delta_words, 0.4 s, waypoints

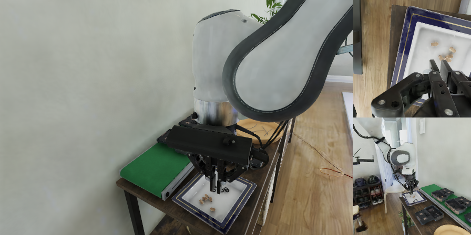R 66 331 332, 0 100 -3, -88 1 48, 12. Camera 390, -3 42 91, 100 7 0

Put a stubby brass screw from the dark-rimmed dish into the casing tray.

R right 3 down 12 near 4 tipaway 2 cw 1 close 1
